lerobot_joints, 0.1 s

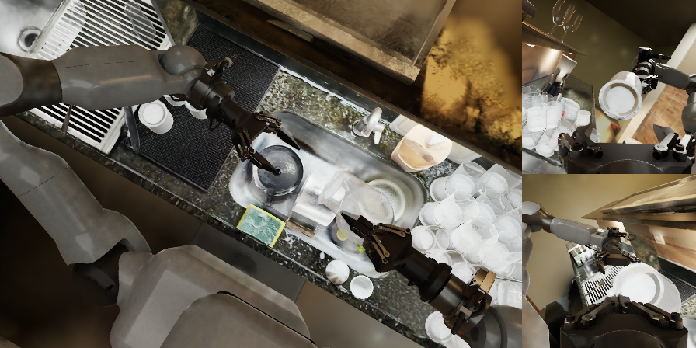R joints -24 -36 -3 130 116 -19 -57, 283 -109 437, 19 93 -30, 87 -30 -39, 3. L joints 101 42 -48 -110 -122 -8 69, 333 34 389, -19 -98 0, -84 16 52, 89. Camera 181 10 1103, 14 8 -99, 48 -88 0
{"right_j1.pos": -24.3, "right_j2.pos": -36.2, "right_j3.pos": -2.6, "right_j4.pos": 130.1, "right_j5.pos": 115.5, "right_j6.pos": -19.2, "right_j7.pos": -56.7, "right_grip.pos": 3, "left_j1.pos": 101.0, "left_j2.pos": 41.6, "left_j3.pos": -48.2, "left_j4.pos": -109.8, "left_j5.pos": -121.9, "left_j6.pos": -7.5, "left_j7.pos": 69.3, "left_grip.pos": 99}

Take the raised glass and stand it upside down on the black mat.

{"right_j1.pos": -24.4, "right_j2.pos": -33.4, "right_j3.pos": 0.0, "right_j4.pos": 133.4, "right_j5.pos": 122.7, "right_j6.pos": -17.3, "right_j7.pos": -51.1, "right_grip.pos": 0, "left_j1.pos": 106.7, "left_j2.pos": 42.3, "left_j3.pos": -53.9, "left_j4.pos": -112.3, "left_j5.pos": -126.7, "left_j6.pos": -12.9, "left_j7.pos": 69.0, "left_grip.pos": 100}
